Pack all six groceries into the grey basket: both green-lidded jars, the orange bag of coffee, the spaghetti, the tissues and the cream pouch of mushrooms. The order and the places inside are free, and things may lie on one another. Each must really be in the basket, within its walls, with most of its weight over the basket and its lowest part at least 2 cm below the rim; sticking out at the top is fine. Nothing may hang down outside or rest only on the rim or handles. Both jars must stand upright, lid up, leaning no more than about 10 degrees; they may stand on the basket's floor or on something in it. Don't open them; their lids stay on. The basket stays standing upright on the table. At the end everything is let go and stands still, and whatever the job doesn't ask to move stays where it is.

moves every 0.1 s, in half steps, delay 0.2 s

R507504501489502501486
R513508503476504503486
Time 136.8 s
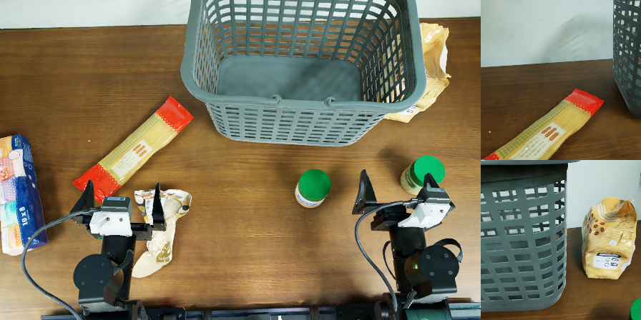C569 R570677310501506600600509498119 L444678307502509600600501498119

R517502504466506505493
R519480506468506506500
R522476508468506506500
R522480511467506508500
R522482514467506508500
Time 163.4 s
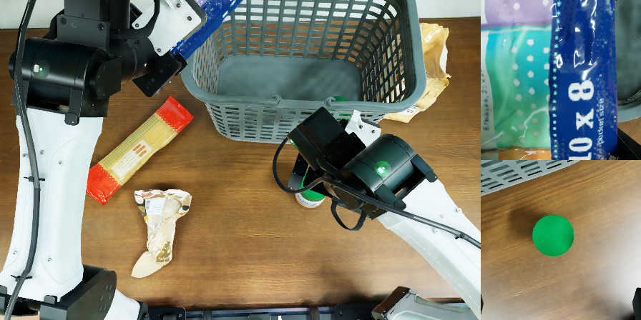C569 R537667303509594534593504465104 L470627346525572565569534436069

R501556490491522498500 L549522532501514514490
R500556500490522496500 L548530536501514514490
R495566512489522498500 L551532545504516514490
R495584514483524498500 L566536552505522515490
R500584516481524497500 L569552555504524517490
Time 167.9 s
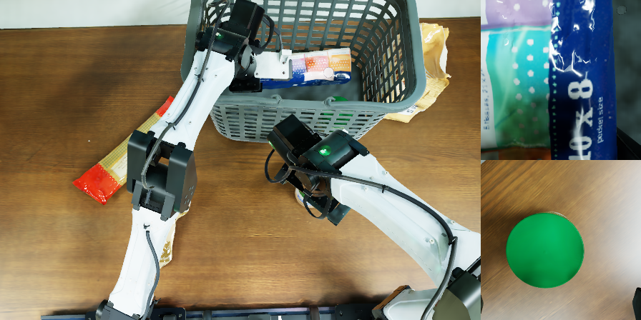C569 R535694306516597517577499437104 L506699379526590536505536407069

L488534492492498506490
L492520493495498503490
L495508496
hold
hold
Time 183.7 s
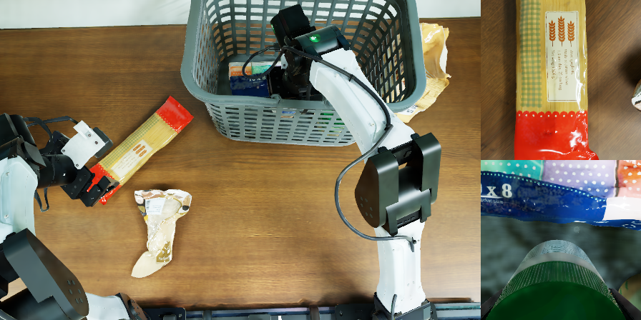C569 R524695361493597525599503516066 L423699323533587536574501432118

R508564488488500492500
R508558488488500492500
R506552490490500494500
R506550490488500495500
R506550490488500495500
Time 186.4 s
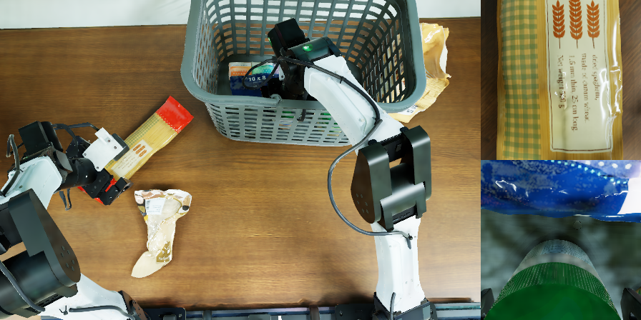C569 R525705359496598520599501517088 L425718328531587537573503432118

L513512503
L510508501
L509502502
L509502502
L509500502
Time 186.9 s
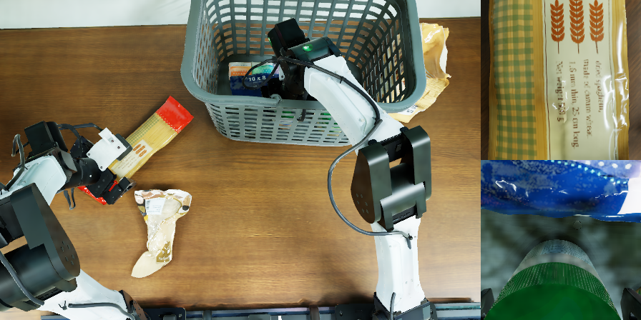C569 R525705359496598520599501517088 L426720329532587537573502432118

L510502501
L507500501
hold
hold
hold
hold
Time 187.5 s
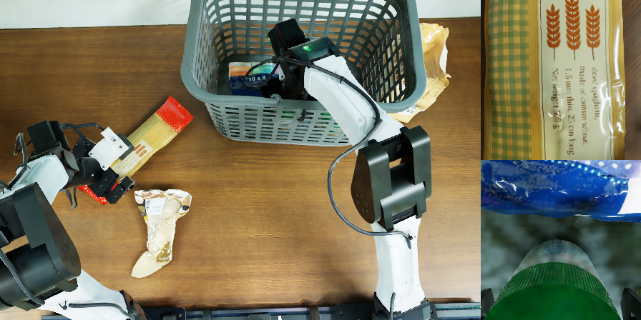C569 R525705359496598520599501517088 L427721329532588536574501432118

R501470498 L500500500502502501460
R503440500 L500498500502502501460
R502438504 L500498500500502500460
R505432518510500504500 L500498500502502501460
R514430520507500504500 L500498500502502501460
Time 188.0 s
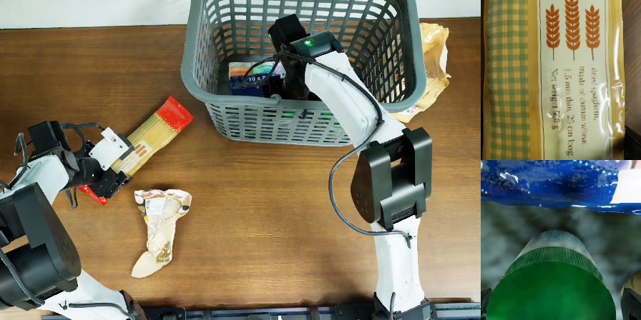C569 R525700358496598518599501517088 L427721329532588536574501432079

R519424524509500505500 L500498500500502500460
R523418525513500506500 L500498500500502500460
R526422512512500505500
R527420505512498505500
R527410500517496504500
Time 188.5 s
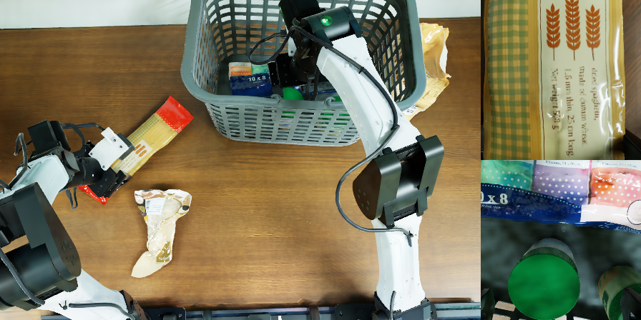C569 R528685362495597525599501517088 L427721329532588536574501432077

R529402494522496506500
R530386487523496507500 L499496502
R538358472530494508500 L495470506
R541346462533494508500 L491444508504500501490
R543346450533492508500 L483404520510498501490
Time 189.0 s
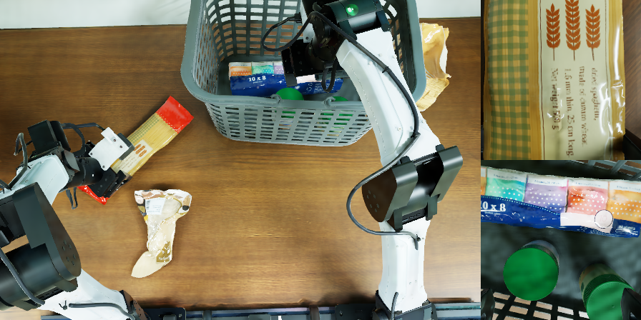C569 R533673363493594532598501518088 L427721329532588536573501432077

R542356443532492506500 L474368539518496500490
R537380442526492504500 L468332565533494499490
R523426456516494503500 L468352573540494500490
R520436459513494503500 L472344569541492496490
R514460469507494504500 L488356553535494491490
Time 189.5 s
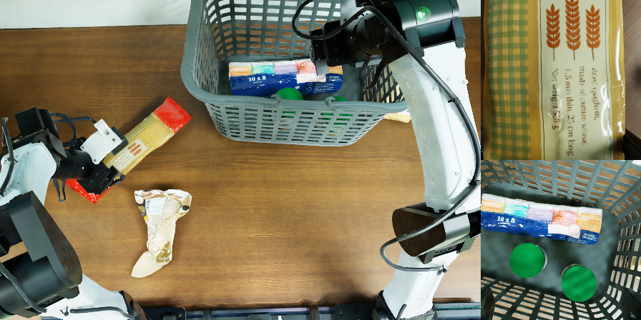C569 R541646356489585551598499522088 L425709328531590529573497432077

R510470474506496502500 L491350556536494489490
R505476476505498504500 L490344560540494490490
R503480479 L496364550536494489490
R503480481 L502364547537494488490
R502478483 L507360543536494486490
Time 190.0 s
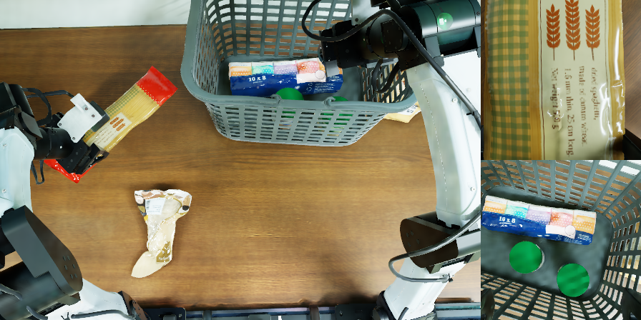C569 R543642354488584554597498523088 L420693334530588537574503433077

R502480486 L507344546537494488490
R502488491 L507364541535494488490
R501498496 L509386532532496488490
R500504500 L520386528530498487490
R499504502 L528366535532500488490
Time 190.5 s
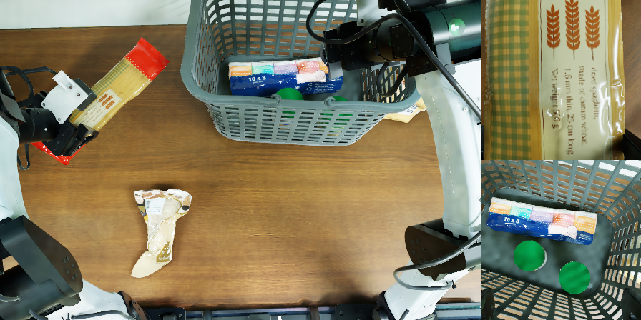C569 R543639352486582555597500524088 L420680340531584545575507435077

L531344546539500489490
L530366539535500488490
L533396526529500485490
L544398523526504485490
L557380529529506488490
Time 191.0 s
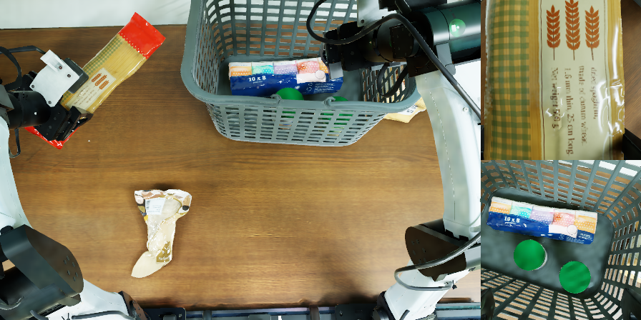C569 R543639352486582555597500524088 L420668344531580551576511436076

L566364537533508489490
L557376532530506489490
L554392523526504488490
L552404519523504488490
L551410518522504487490
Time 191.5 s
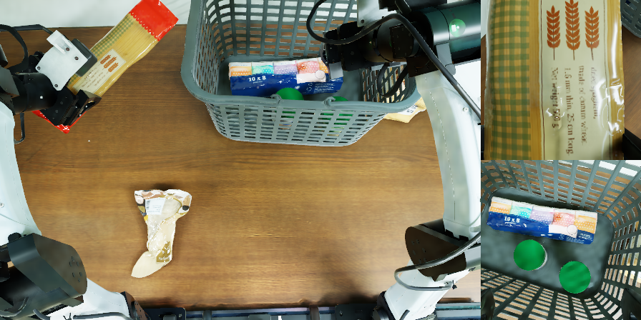C569 R543639352486582555597500524088 L428658348533577554573515433076

L545412515522504487490
L538418514520504489490
L534424513520502489490
L534428513519502490490
L531430514518502489490
